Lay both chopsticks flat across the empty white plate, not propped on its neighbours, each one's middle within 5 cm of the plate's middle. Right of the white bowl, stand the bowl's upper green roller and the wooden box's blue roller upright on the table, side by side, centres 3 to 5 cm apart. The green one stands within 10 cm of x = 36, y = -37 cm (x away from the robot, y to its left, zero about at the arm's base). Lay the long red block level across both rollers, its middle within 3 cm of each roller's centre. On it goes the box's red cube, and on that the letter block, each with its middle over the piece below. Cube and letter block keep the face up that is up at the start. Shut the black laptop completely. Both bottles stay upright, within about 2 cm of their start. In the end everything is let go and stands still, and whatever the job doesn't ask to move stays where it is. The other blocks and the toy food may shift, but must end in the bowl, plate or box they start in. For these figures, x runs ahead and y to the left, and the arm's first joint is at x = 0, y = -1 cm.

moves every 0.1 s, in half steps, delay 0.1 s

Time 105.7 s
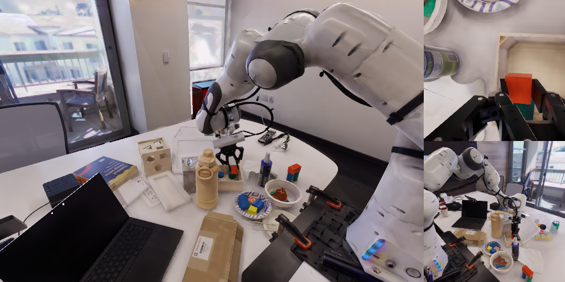C527 R525639453530593480405529492033e538501379

R558442529504486502490
R574454528504484502490
R582470528504482502490
R584480528504482502490
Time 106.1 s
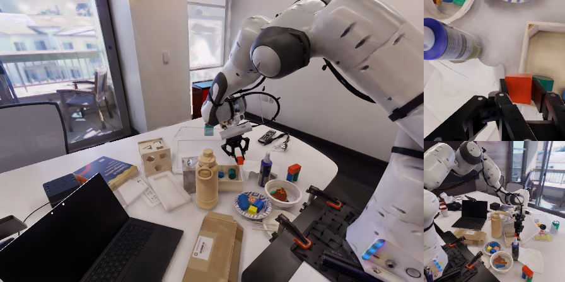C527 R535629459532593484406530485033e541495378

R583484526504482502490
R583486526504482504490
R583484522504484504490
R585482518502484504490
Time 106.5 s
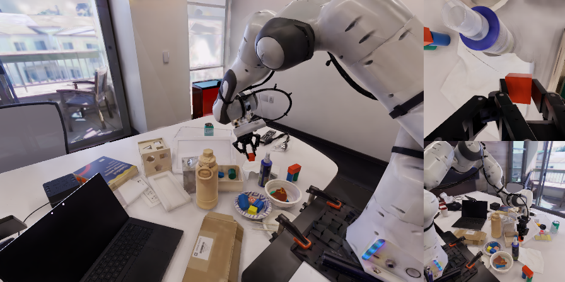C527 R549627462534593486408531477033e544491379

R585478514502486504490
R585478512504488506490
R582476506504488506490e542454508
R584476502504490506490
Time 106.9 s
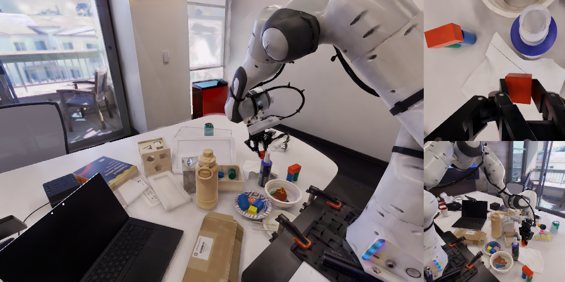C527 R563625464535593488409530471033e548487381

R584478498504490506490
R582478496504490506490
R584482494504488506490
R584486492504486504490
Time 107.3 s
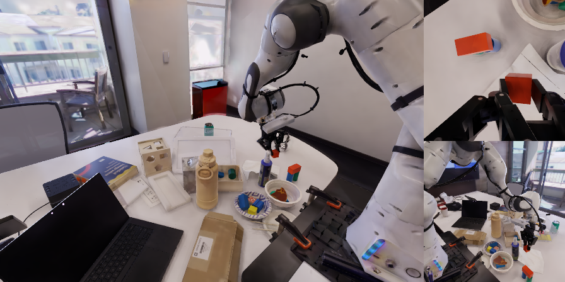C527 R576623462535593488410530468033e552482382

R584496490504484504490
R581502488504482504490
R577510486504480504490
R570514488504482502490
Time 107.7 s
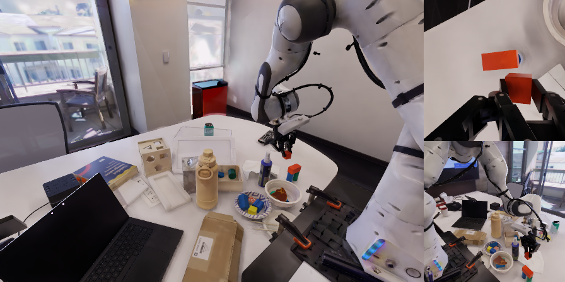C527 R591624459536593490413529460032e557479383

R552512493504484502490
R532518500504488504490
R518524505506490504490
R509526510506492504490
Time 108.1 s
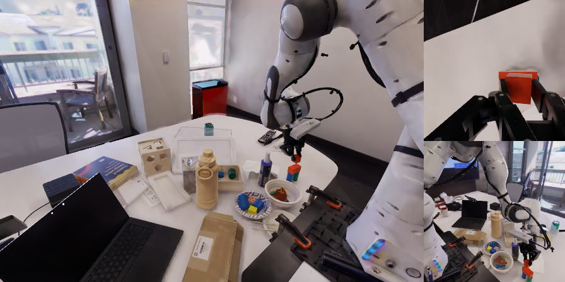C527 R598626456537593492416529454032e558479384

R507526514506494504490
R505524518506496502490
R503526520506498502490
R503528522506498502490
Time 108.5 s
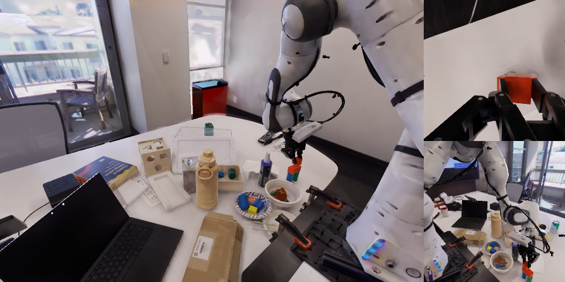C527 R599629454536593492417528452032e559479386

R501530524506498502490
R501530524508498500490
R501526526508500500490
R501520528508500500490
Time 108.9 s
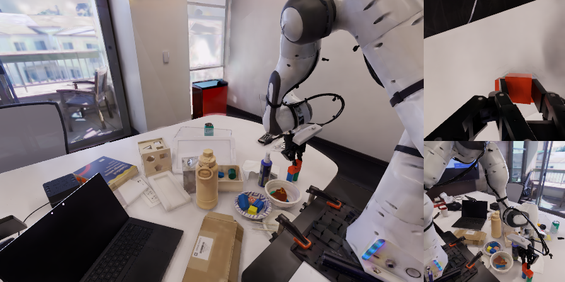C527 R599631454536593492417528452032e559481387

R499516528508500502490
R500512530508502502490
R498512530508502502490
R497512528506502502490
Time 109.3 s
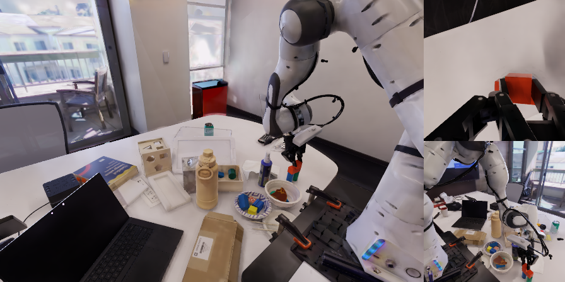C527 R599632454536593493417528451032e559482387

R499512524
R499510518
R499506510
R498502504
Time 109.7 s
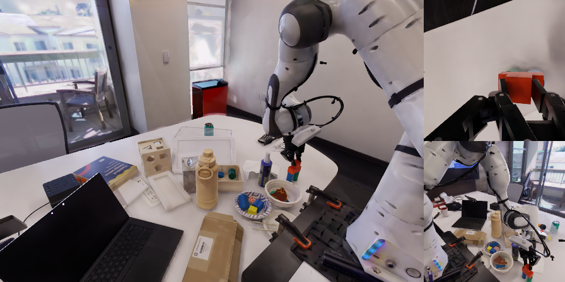C527 R600633457536593495417529453032e559483389

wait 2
R500496496
R500496496
R500496496
R500496496
R500496496
R500496496
R500496496
R500496496500500500514
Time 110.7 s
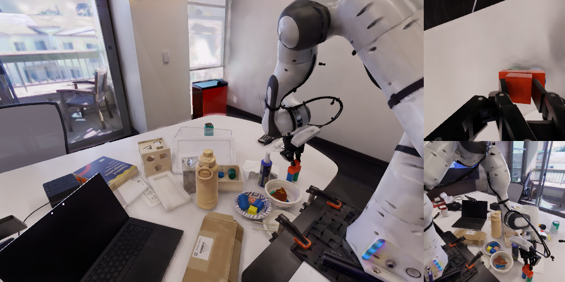C527 R599634458536593495417529453032e559484389

R500496496500500500514
R500496496500500500514
R500496496500500500508
R500496496
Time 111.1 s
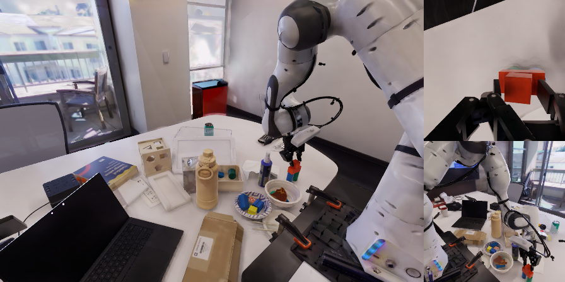C527 R599634458536593495417529453046e559484389

R500496498
hold
hold
hold
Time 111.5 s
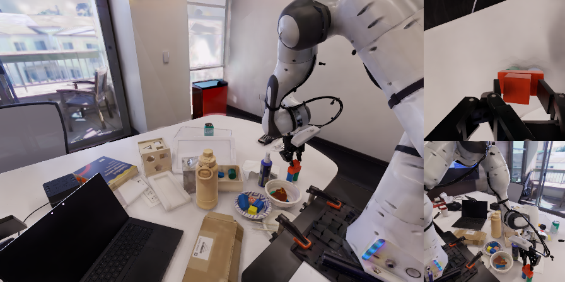C527 R599633457536593495417529453046e559484389

hold
hold
R496478498
R490452499
R473438485500496506493
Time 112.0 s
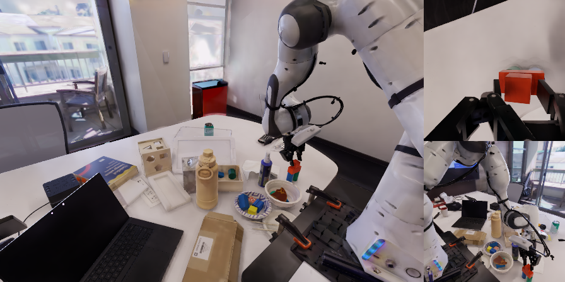C527 R599632458536593495417530453046e559482388

R456430468501492512493
R439442449499488518495
R433456437499484520500
R429472434501480522500
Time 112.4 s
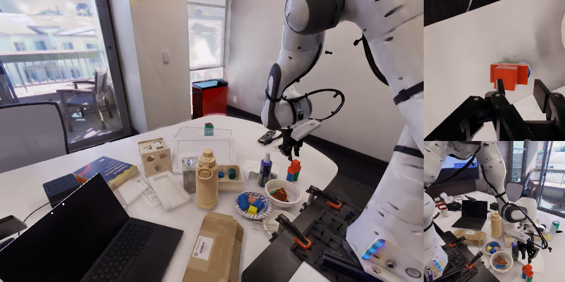C527 R593624455531595498417526451039e560475382

R424488432503478522500
R423500434503478522500
R423506436503478522500
R425510440503478522500
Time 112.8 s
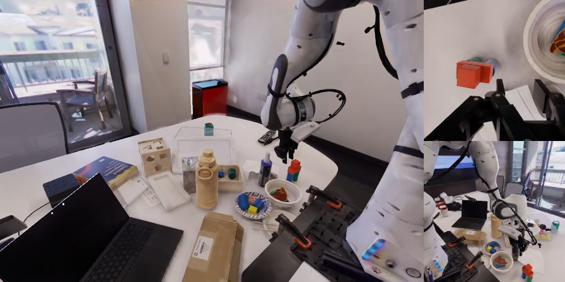C527 R580623443521598502421518441039e565467376

R427512444503478522500
R429514448501478520500
R429514450501480520500
R427516450501480518500
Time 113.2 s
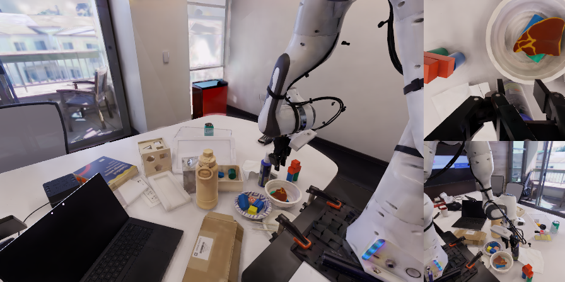C527 R571625435512599504426512434039e568465375

R427518450501480518500
R427520450499480518500
R429524452499480518500
R432528453499480518500
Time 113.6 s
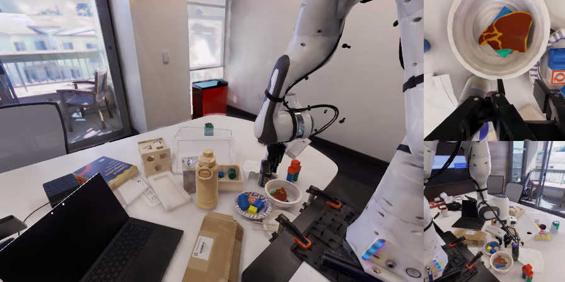C527 R559628426503600504433505426039e571465377

R434536457499482518500
R452532470499488512500
R459542476499490512500
R461546480499492510500
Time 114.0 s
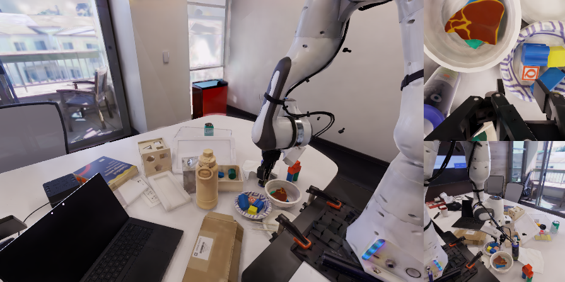C527 R550631419495600504440500420039e574467382

R461550480497492512500
R467546486497494510500
R472544493496496508500
R474542501498496506500
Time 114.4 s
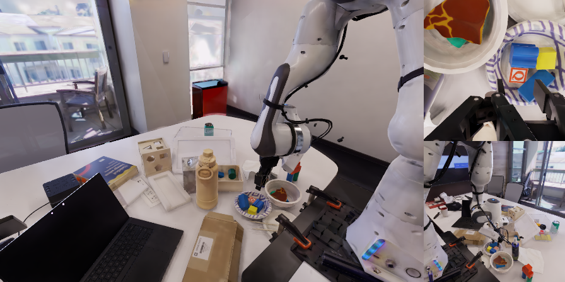C527 R547635415492600503442497419039e575470386

R472540505498498506500
R472538505498498506500
R472538505498498506500
R474538505498498506500
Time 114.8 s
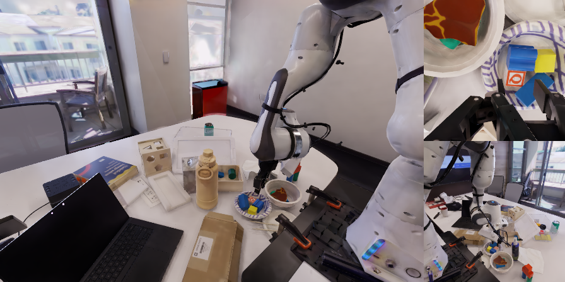C527 R546638414491600503443497418039e574473389

R474538505498498506500
R476534505498498506500
R478528507498498506500
R478522507498498506500
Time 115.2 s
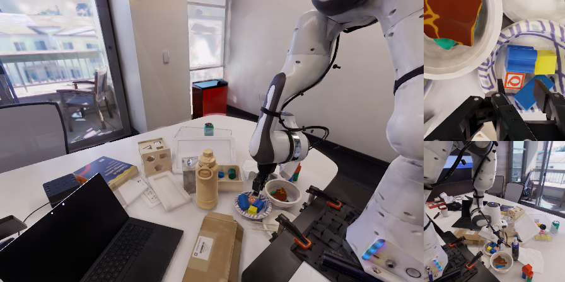C527 R545641414491600502443497418039e574475391

R480518509
R480516509
R482516507
R484516507
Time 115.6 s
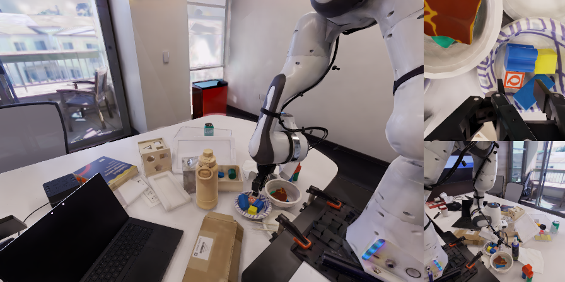C527 R544641414489599502444496417039e574476392

R490514505
R494508502
R496504500
hold
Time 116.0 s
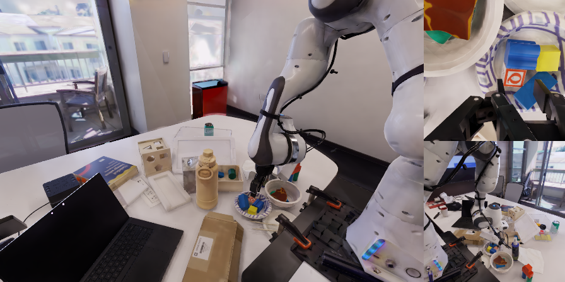C527 R543644415488599501444494417039e575479394

R500496498
R502494498
R502494498
R502494498
R502494498
R502494498
R502494498
R502494498
R500510498500504496500
R500522498502506494500
R500526498502506494500
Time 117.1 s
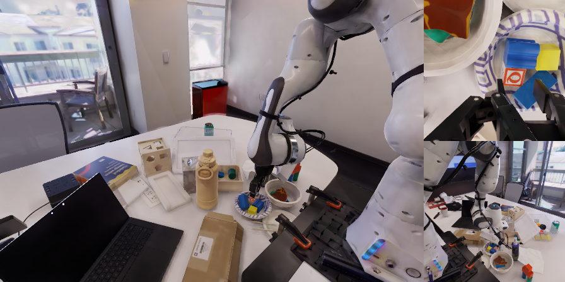C527 R542644415488599502444494418039e575479395

R500534500502504494500
R500540504
R502544508
R503544510
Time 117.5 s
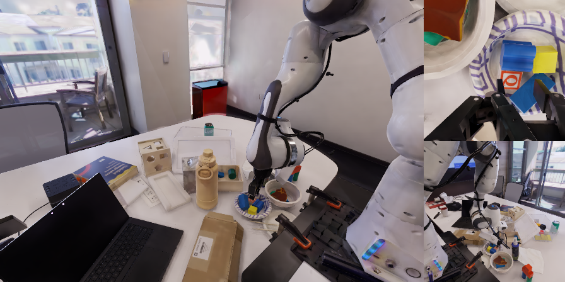C527 R542646414489599502443496418039e572481394

R503538510
R503538510
R501536510
R501538510
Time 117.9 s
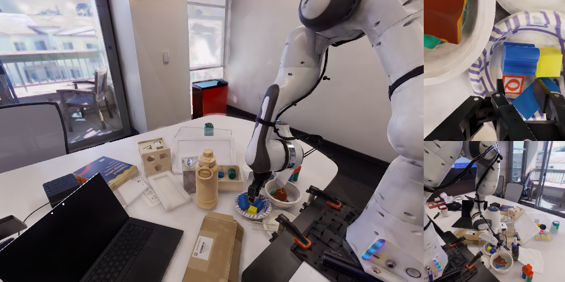C527 R542649414490599502442495418039e571484396

R503534510
R503530510
R504524508
R504522508
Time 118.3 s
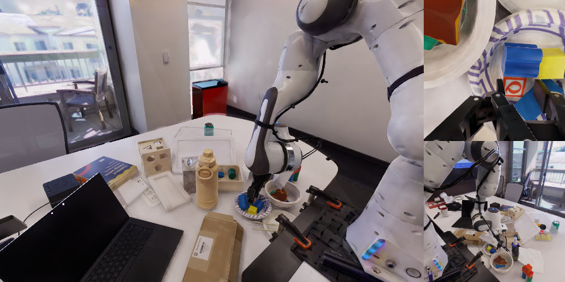C527 R541651414490599502442495419039e570485397

R504520508
R504518508
R502518506
R502514504
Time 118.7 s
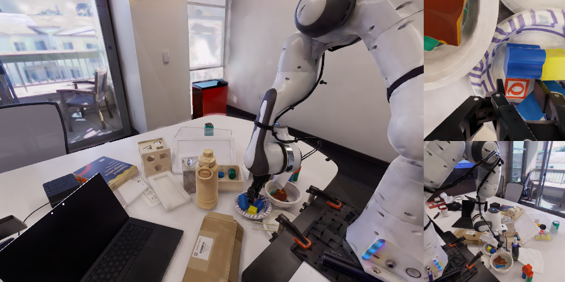C527 R542652415490599502442496419039e569487397

R500508502
hold
hold
hold
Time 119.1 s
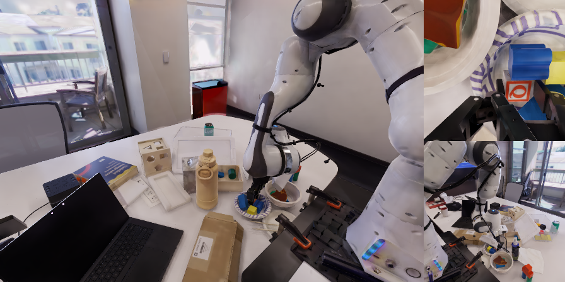C527 R542654415491600502441497419039e568488398

hold
hold
hold
hold
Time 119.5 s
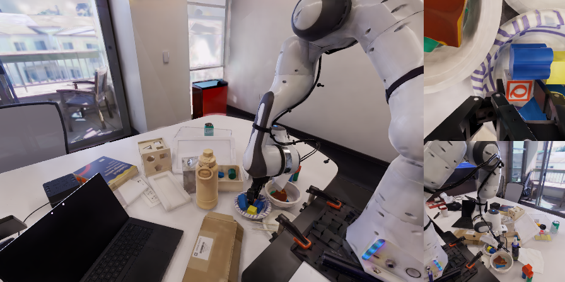C527 R542654415491600503442497419039e568488398

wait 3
R500496500500500500461
R502496500500500500461
R502496500500500500464
R500496500498500500471
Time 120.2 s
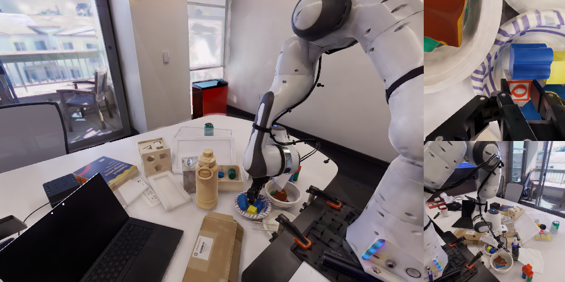C527 R542653415491600503442497419029e568488398

R502496500498500500471
R502498498498500500471
R502498498
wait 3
R504486502
R506476504
R510456509
R515438511
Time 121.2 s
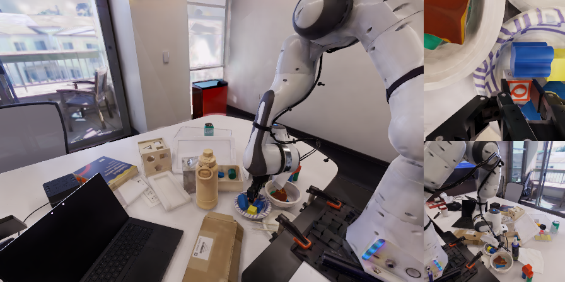C527 R542652416491600503442497419029e569486397

R519428511
R523424511
R520442503
R516464497
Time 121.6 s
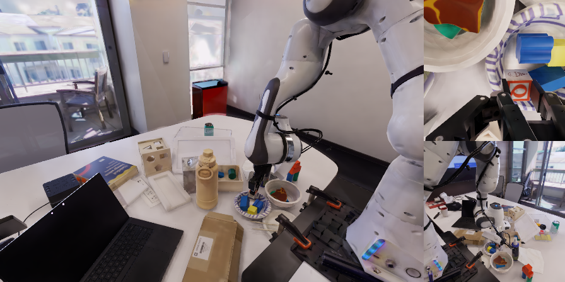C527 R543642420490599503442496419029e573479393

R512482491
R507496490
R506500492
R506502494
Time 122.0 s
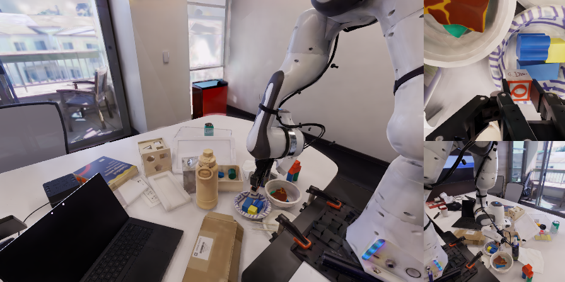C527 R544640420490599502442496419029e574475391

R504500496
hold
hold
hold
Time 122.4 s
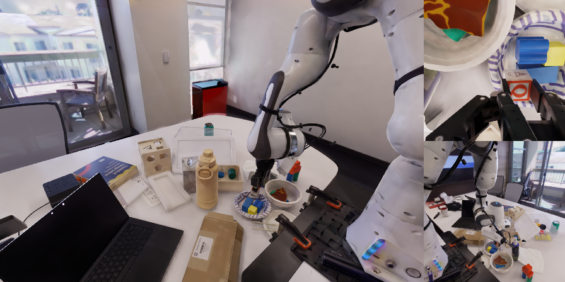C527 R545640419491600502442496419029e575474390

hold
R506476508502504502490
R513454513502508504490
R531436522500512504490
R547426526496516504490
R562428529494520504490
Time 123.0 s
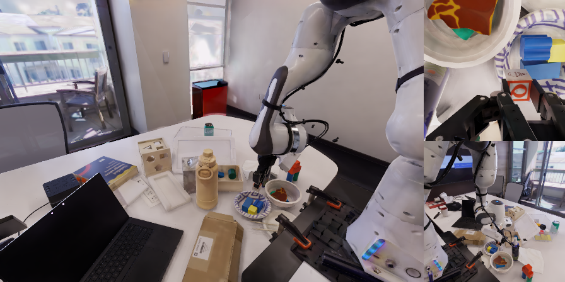C527 R548634422490599503439496421029e578470388

R570434528494520504490
R572442530496520502490
R572450532496518502490
R570456536498516502490
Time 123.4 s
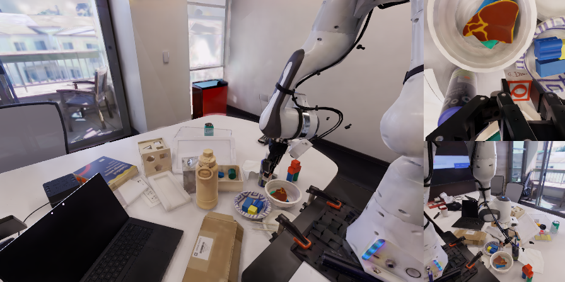C527 R558626427490599501431494428029e586464383

R572460542500516502490
R575464548500516502490
R575468550500518500490
R573472556502518500490
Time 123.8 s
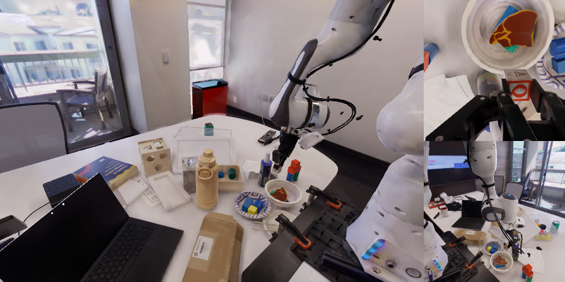C527 R570621433489599501425493434029e593460379

R569474563502516500490
R570480569504516500490
R570486571504516500490
R572494574504516500490
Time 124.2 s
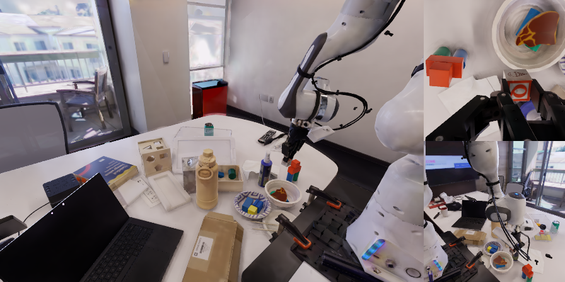C527 R582616441491599504419494442029e597458377

R572498574506516500490
R570504575506514500490
R562510571506512500490
R549518560504510500490
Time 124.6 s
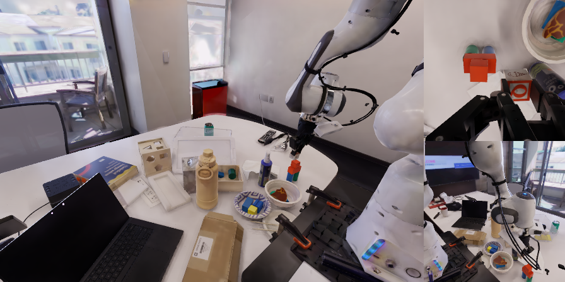C527 R593613449492599508414497449029e600458378

R537532550502508500490
R526542541
R520548537
R516546533502502500490
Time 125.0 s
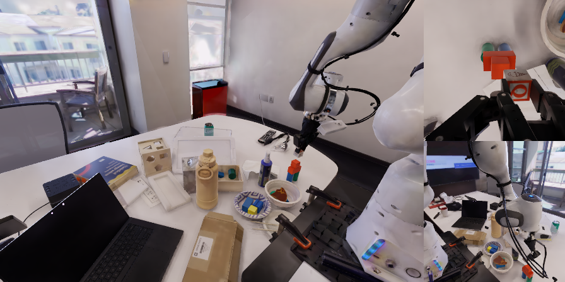C527 R597615453492599509413497451029e601460380

R512544529
R507542528
R503540526
R501540526
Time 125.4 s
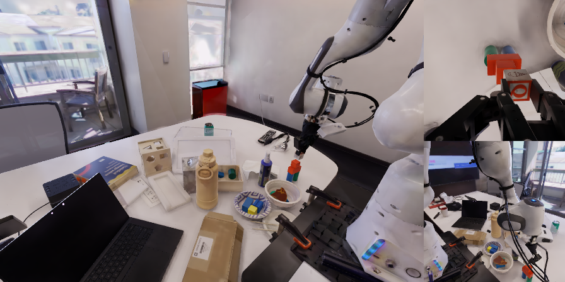C527 R599618454492599508412497452029e602462384

R501542524
R501538524
R499532524
R499526524
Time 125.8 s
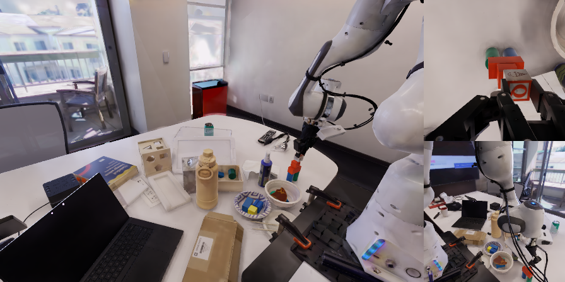C527 R599621454493599507413497452029e602464386

R497522524
R497520524
R497518524
R499518520
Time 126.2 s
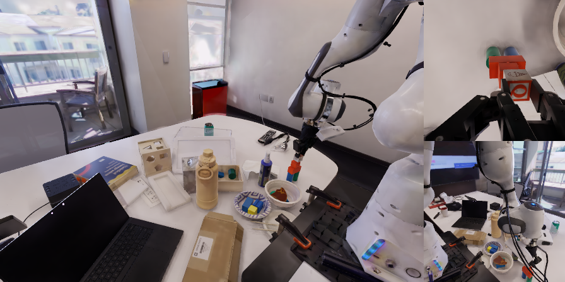C527 R599622455493599508413498452029e602465387

R501516514
R500510508
R498502502
R498498500
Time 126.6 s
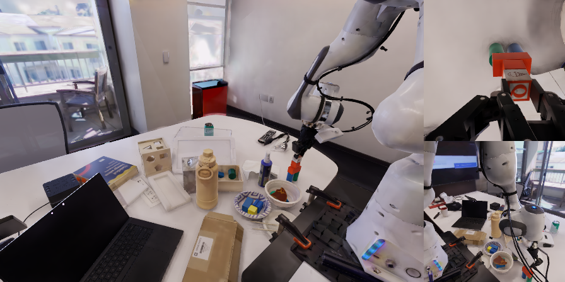C527 R599624457492599510412498452029e603467389

R498494498
R500494498
R500494496
R500494496
R500494496
R500494496
R500494496
R500494496
R500496496
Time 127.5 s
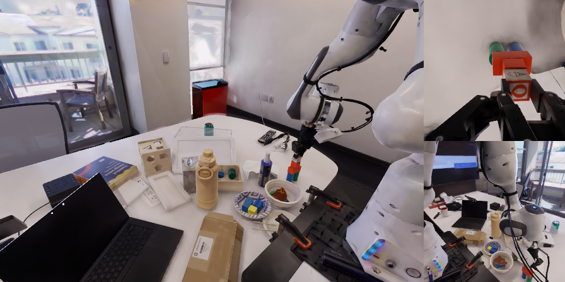C527 R599624458492599510412498452029e603467389

R500496494
R500498492
R500500494
R500500496
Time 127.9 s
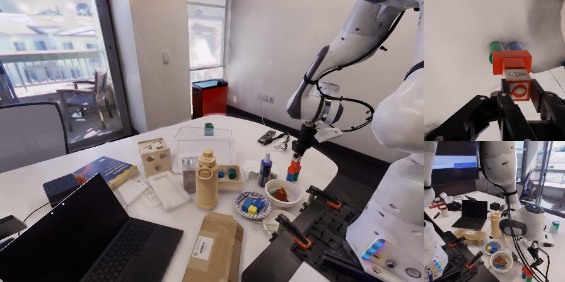C527 R599624457492599510412498452029e603467389

hold
hold
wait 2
R502500500500502500517
R502500500500502500517
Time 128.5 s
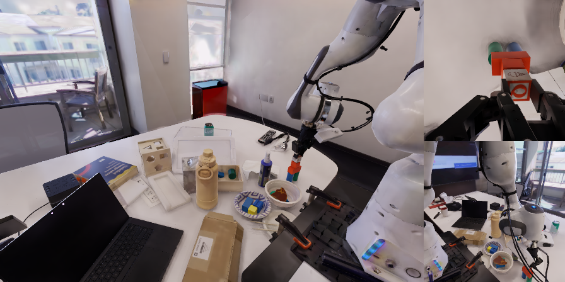C527 R599624457492599510412498452029e603467389

R502500500500500500517
R502500500500500500510
hold
hold
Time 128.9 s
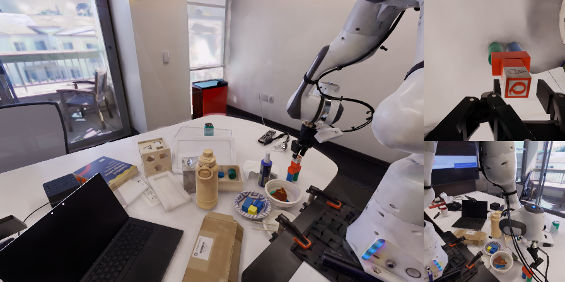C527 R599624457492599510412498452046e603466388

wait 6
R500474498
R498450496
R477434489
R455426480
R430434470
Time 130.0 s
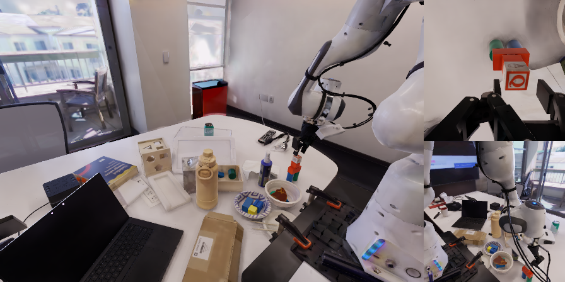C527 R598617457492599511412498452046e601463384

R416444464
R410456461498500498500
R412462462
R414468462498498498500
